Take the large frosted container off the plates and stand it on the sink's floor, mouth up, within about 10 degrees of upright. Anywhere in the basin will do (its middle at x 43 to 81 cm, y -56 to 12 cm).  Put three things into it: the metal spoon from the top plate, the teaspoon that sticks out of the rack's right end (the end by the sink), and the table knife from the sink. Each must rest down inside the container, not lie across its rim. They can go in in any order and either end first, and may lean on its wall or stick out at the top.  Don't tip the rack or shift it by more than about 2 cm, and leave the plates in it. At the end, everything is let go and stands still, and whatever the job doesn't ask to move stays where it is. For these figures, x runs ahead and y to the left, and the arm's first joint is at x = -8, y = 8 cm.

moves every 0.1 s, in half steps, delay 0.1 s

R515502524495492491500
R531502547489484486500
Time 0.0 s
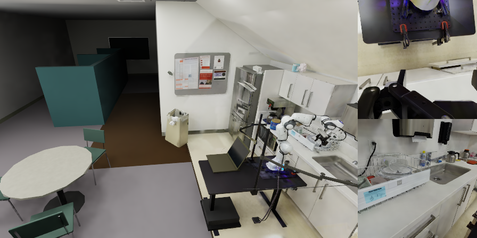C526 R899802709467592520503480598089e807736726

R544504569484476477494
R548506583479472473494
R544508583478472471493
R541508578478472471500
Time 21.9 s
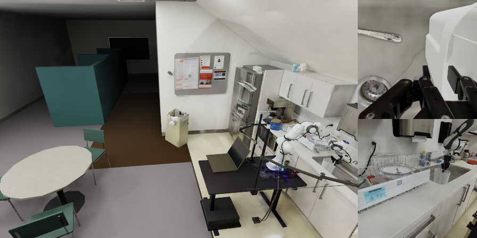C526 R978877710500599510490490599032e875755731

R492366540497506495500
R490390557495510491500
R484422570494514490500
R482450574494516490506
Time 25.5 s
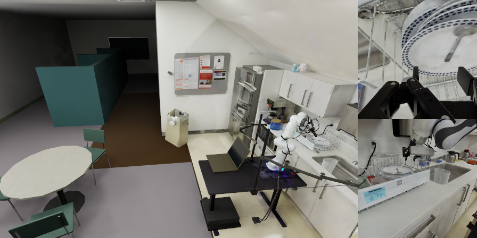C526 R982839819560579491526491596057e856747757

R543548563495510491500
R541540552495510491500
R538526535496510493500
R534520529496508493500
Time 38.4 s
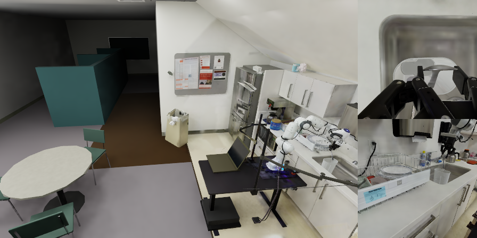C526 R972838730507595531599491507046e854742732

R525492506506494499490
R525492506506494499490
R523494503503496498490
R519496500
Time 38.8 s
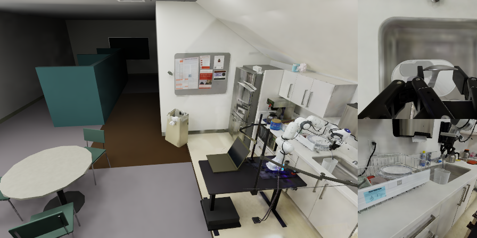C526 R974837731507594533599490509046e856743732

R512498500
R504498500
hold
hold
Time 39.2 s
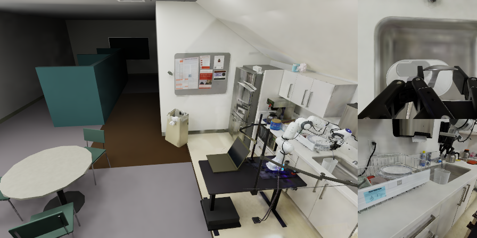C526 R976837731507594533599490510046e857744732

R496498500
R496498500
R496498500
R496498500
R496498500
R497498502
R497498502
R497498502
R497500502
R496500500
R496500500
R496502500
R497502502
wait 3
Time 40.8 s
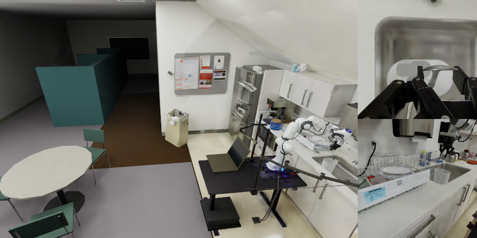C526 R976837731507594533599490509046e857743732

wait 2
R505528497
R509556495
R514582492
R522600489501498497490
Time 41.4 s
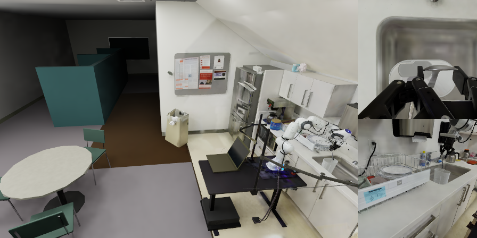C526 R974841730506594533599491509046e858744732

R527610486
R530610484
R529608482
R530606484
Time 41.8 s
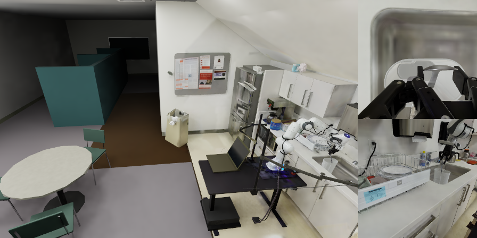C526 R975854729506594534599491509046e863747733

R527604486
R526604489498496497490
R523576491
R521572492
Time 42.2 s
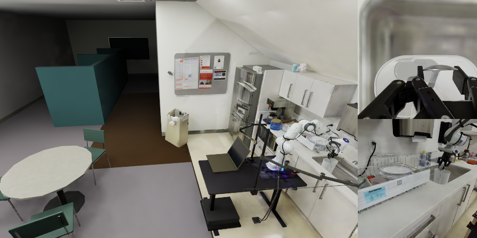C526 R977870728505594533599491510046e870752734

R520564495
R520562495
R519548493
R516546492
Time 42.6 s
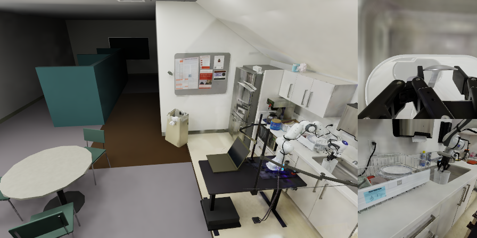C526 R977877728505594533599491511046e874755734

R516540492
R517538494
R517536494
R517536494
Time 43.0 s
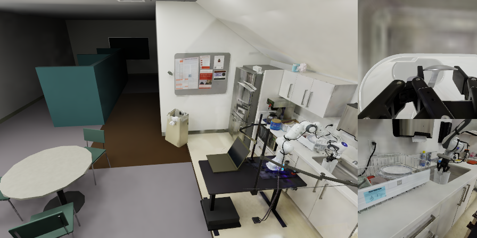C526 R977881728505594533599491511046e876756734

R517534494
R517534494
R517532494
R517526494
